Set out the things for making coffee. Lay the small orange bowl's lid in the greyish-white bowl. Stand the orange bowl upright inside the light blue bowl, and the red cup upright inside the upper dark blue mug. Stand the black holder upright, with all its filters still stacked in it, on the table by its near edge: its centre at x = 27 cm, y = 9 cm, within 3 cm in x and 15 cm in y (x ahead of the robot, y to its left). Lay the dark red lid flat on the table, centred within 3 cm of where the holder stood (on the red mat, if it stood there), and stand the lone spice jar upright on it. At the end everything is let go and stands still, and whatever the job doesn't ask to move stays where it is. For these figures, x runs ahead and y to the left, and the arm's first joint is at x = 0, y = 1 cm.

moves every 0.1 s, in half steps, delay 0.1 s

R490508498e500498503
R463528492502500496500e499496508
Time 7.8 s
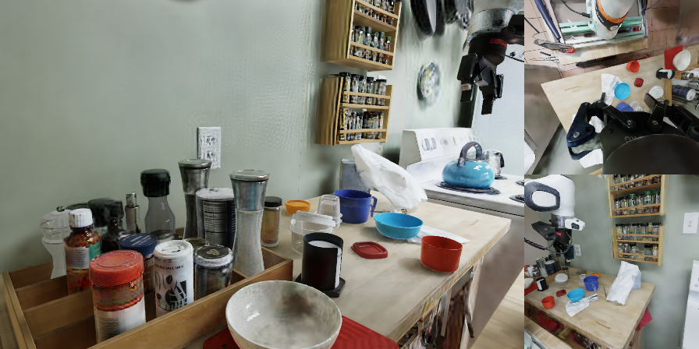C511 R623496437482596477415473455088e679419341

R424558479505498491500e497492518
R385594459509498485500e493488526
R358628432512500483500e491484533
R355652406513500482500e488482536
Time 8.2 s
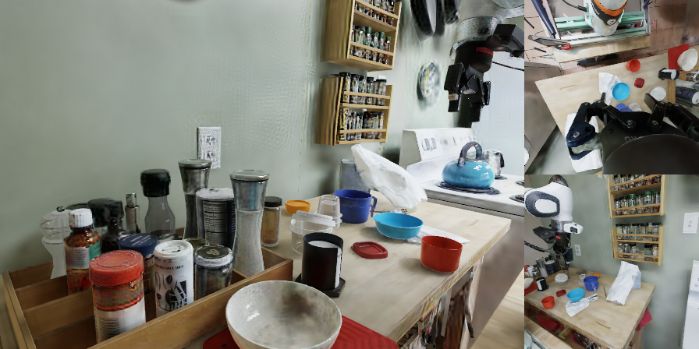C511 R612503434487597480414479453088e679418344

R372668382517502483500e485482535
R401670369519504485500e484484531
R433664369520504489500e484488525
R465648377521504494500e488490520
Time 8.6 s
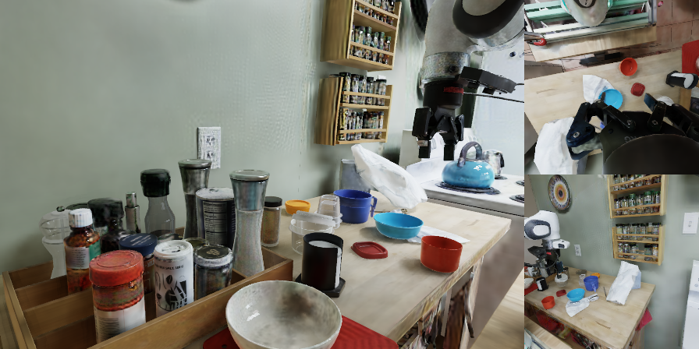C511 R593528417497599488414491450088e676415350

R490624395520504497500e491494515
R505596419517504499500e495496509
R508564450514504502500e501498507
R507536479511506504500e514500514
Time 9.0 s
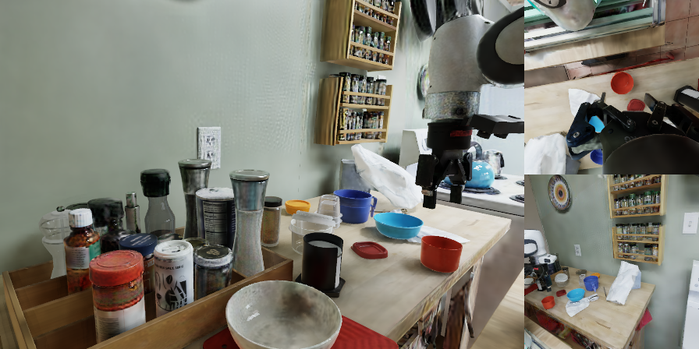C511 R590546400503600496414500449088e672414351

R506516501509506508500e530500525
R506508508506506511500e542502536
R505504506504506512500e548502538
R505504503504504512500e550502540
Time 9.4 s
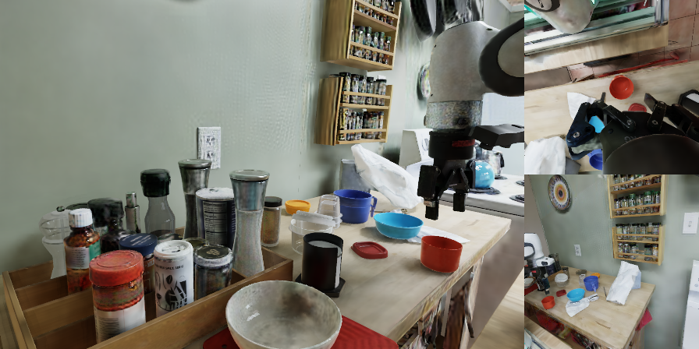C511 R590549398505600498413503450088e668414348

R506502501505500509500e554502542
R506502498505500509500e555502543
R506502498505500509500e556502545
R506502498505498509500e556502545
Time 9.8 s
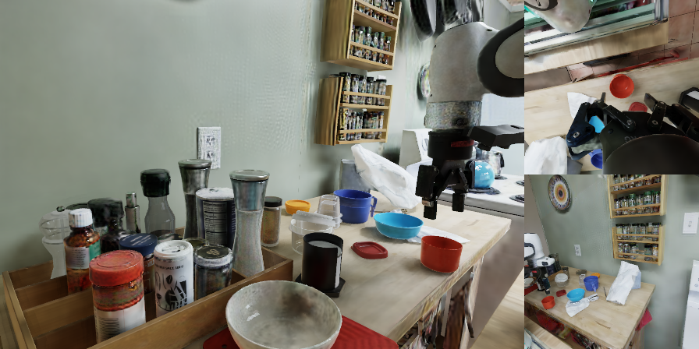C511 R590549399504600498413503451088e667414347

R506502498505498509500e556502545
R506502498503498510500e556502545
R506502498503498510500e556502545
R507502497503498510500e556502545
R507502497503500510500e556502545
R507502497503500510500e556502545
R507502497505500509500e556502545
R507502497505500509500e556502545
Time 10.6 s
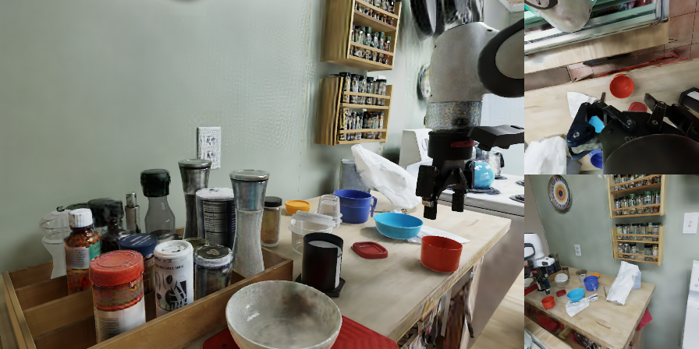C511 R590549399504600498413503451088e667414346

R507502497505500509500e556502545
R507502497505500509500e556502545
R507502497505500509500e556502545
R507502497505500509500e556502545
R507502497505500509500e556502545
R507502497505500509500e556502545
R507502497505500509500e556502545
R507502497505500509500e556502545
R507502497505500509500e556502545
R507520497503500510500e424618271
R508538494502500512500e402626259
R514554499503500510500e389618271
R522566505505500506500e386602312
R524570511e394578367
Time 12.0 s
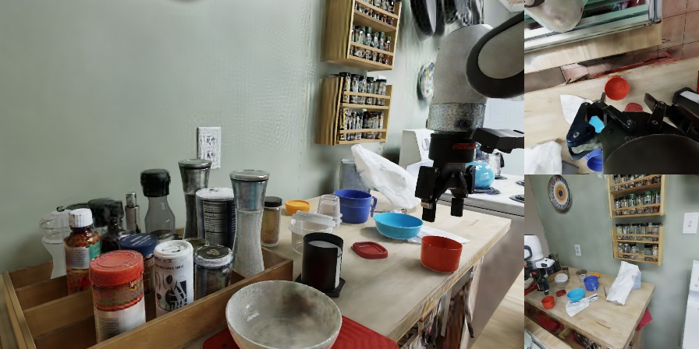C511 R588551397498600496413496451088e662418334

R526558513e417554418
R521542507
R506526498
R497522493
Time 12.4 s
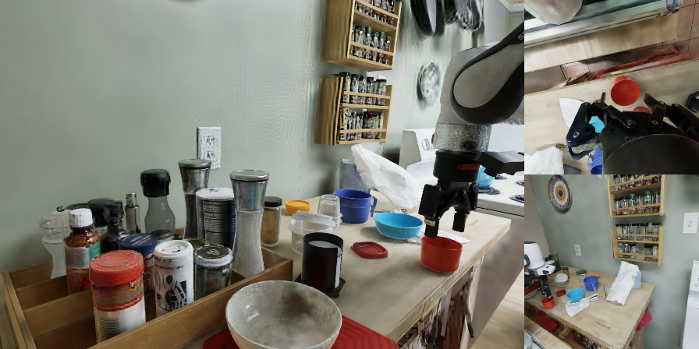C511 R591559399497600500412498452088e650426321

R494522489
R491520489
R490520488
R488522489e465488520
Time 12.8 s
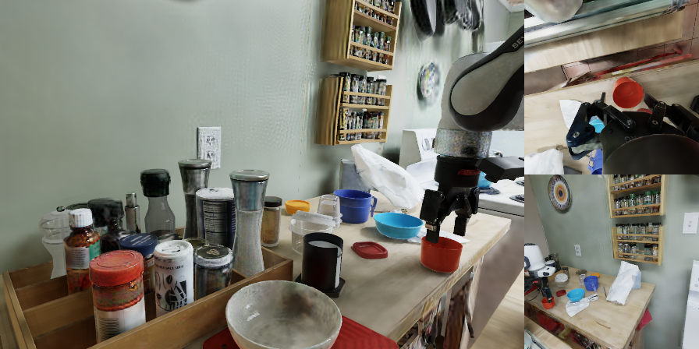C511 R592562400498600500412498452088e647426321

R487518487e468492515
R483512488
R480506488
R479504486
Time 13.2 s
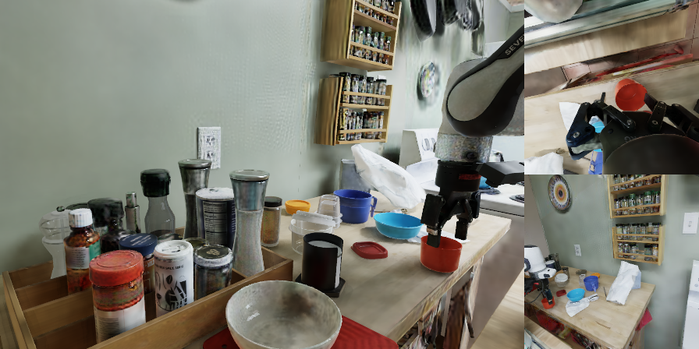C511 R593564400498600500412498452088e645426322

R479504486
R480504488
R480504488
R480504488
R480504488
R479500486
R476494486494496499500
R471494483493496498500
R465492479492494496500
R465492479491494495500
R464498478489494493500e474502503
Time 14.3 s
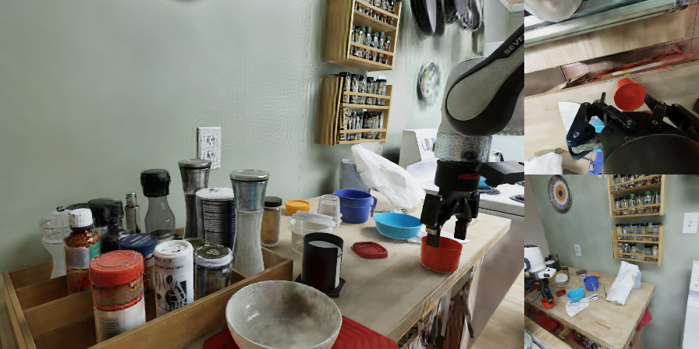C511 R593563399498600500412498452088e644426322

R464504478489496493500e465500507
R468504479492496493500
R471506480493496495500
R473510478492496496500
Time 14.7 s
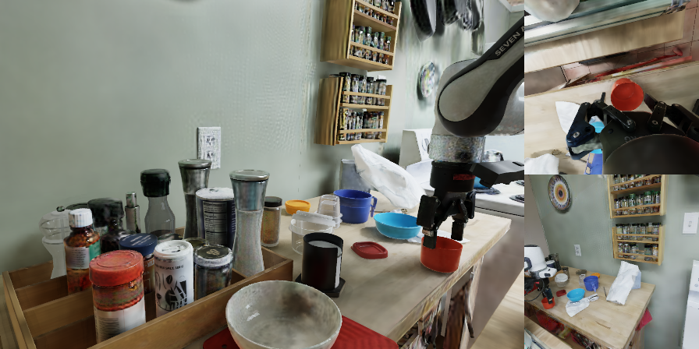C511 R591564399500600498413499451088e641427322

R474508477492496496500
R473504478493496498500
R469500481493496501500
R469500481493496501500
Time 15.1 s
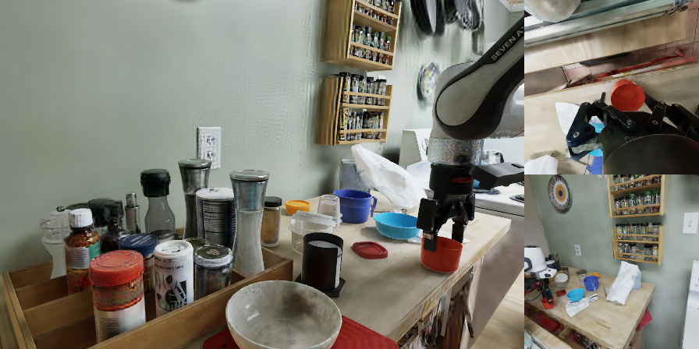C511 R592565399502600498413500451088e640427322

R471500483493496501500
R471500483493496501500
R475498484494496499500
R484498490
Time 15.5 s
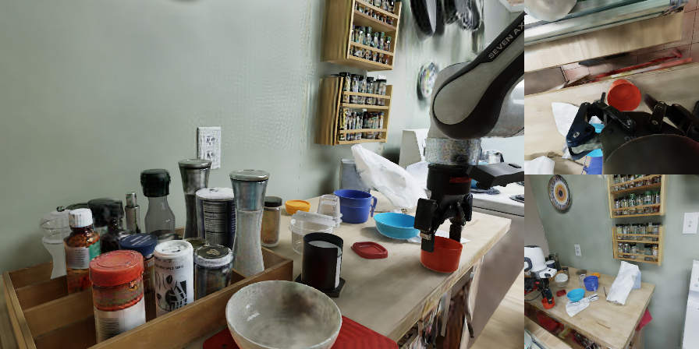C511 R589565398501600497413499450088e639426323

R494500492
R502500496
R506500498
R506500501
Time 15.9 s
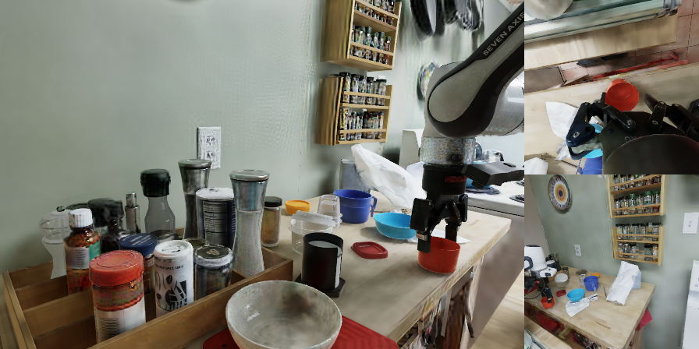C511 R587565396501600495414498449088e638425324

R504500502
hold
hold
hold
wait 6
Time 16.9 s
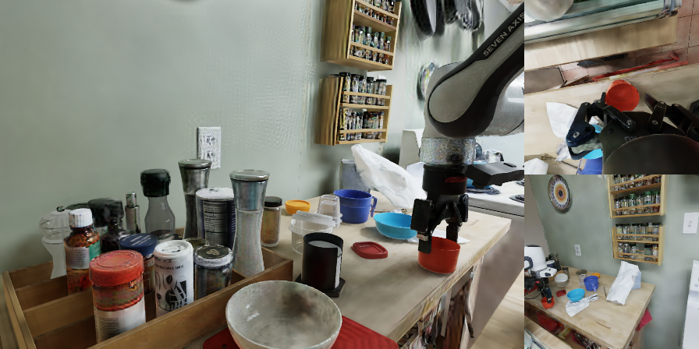C511 R588565396502600494414499449088e638425324

R501498502500500500460
R501498502500500500460
R500498500500500500460
R500500500500500500460
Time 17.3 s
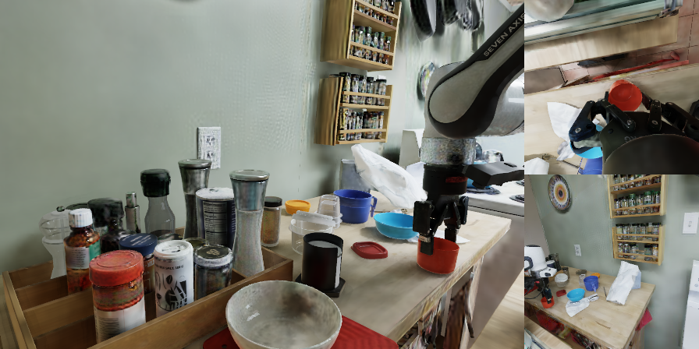C511 R588565397502600495414499449074e638425324

R500500497500500500460
R500500497500500500460
R499500498500500500460
hold
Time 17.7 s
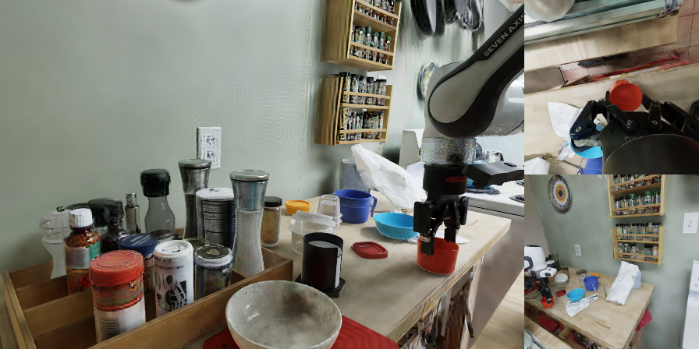C511 R588565397502600495414499450072e638426323

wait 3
R499476498
R500452500
R493426508
R491412517502496503490
R488412533504488505490
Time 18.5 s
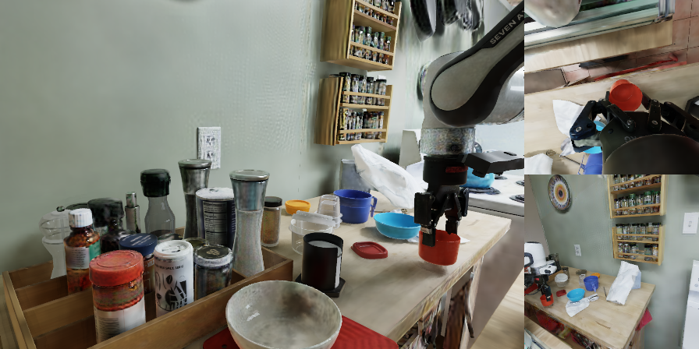C511 R588559397503600493414500450072e642427321

R481416543504482505490
R475426556502474503490
R472436564500468503490
R470448575497464502490
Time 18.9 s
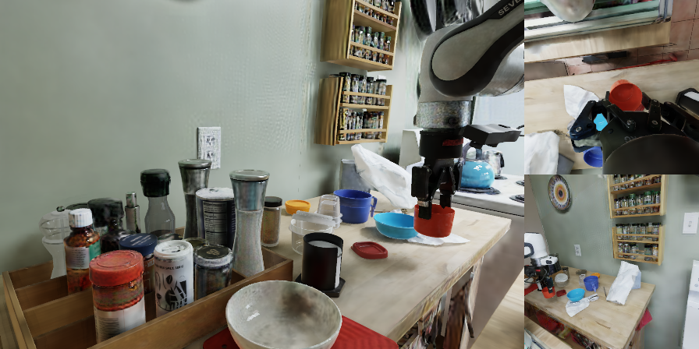C511 R587548403504600497418502443072e646430316

R467456583494464502490
R463468586493464503490
R461476585488464504490
R456482586489462506490
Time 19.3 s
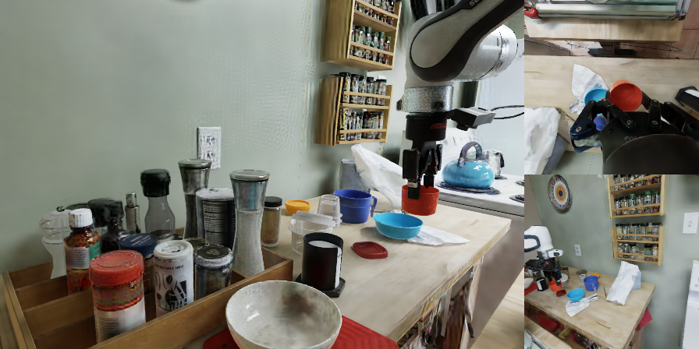C511 R585541415506600500428505431072e638428320

R453486592491462507490
R450490594492462509490
R448494595493462508490
R448496595493462508490
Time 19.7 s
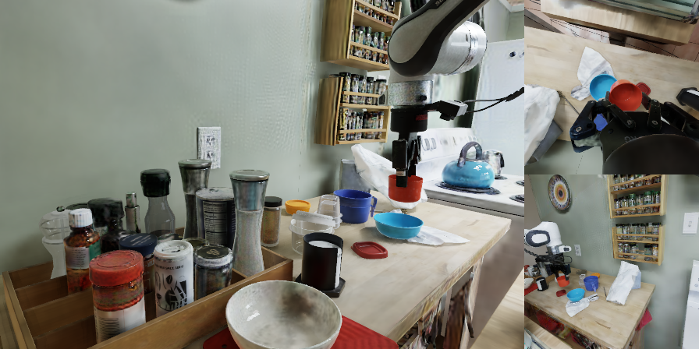C511 R582538427508600499440504420072e630422332

R447496597493462508490
R445496598493462508490
R443496599493462511490
R443498599493462511490e512460659
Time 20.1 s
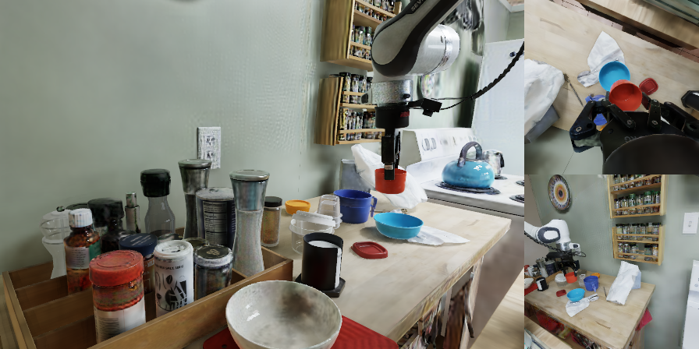C511 R578536440510599500453505412072e626417347

R443498599494462512490
R441500599493462513490
R440502594493464516490
R445502572493472516490
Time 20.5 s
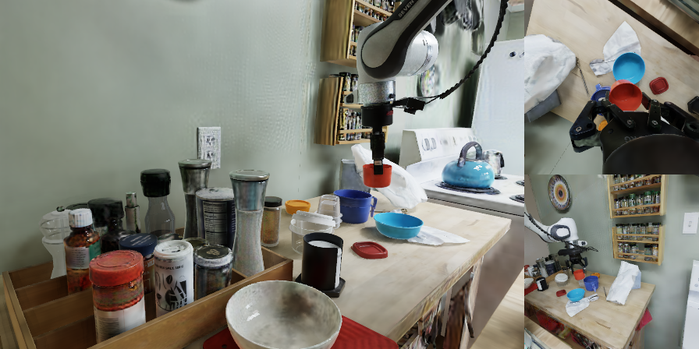C511 R575536453513599501469505405072e627413365

R450502556492480519490
R453502543492486519490
R453502537494490518490
R452504533495492519490e582512624
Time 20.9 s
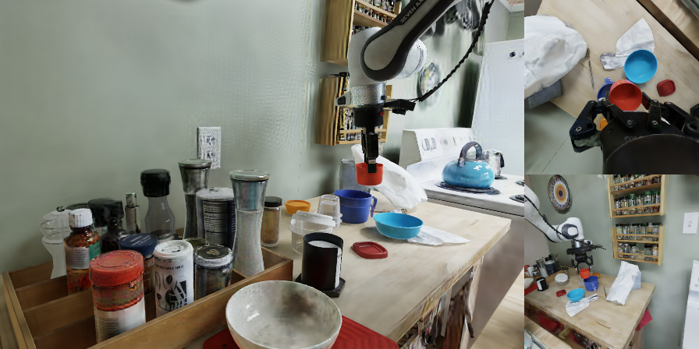C511 R573536461514599502481505402072e634411382

R453506530492492519490e566518608
R457508529493492516490
R462508520493494513490
R466512515494496512490
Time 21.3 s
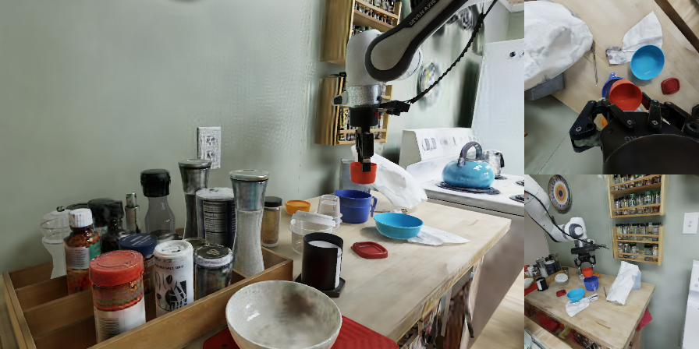C511 R570537466510599502485503401072e642412395

R472514512495496509490
R474516513496496508490
R477518513496498508490
R477520513495498509490
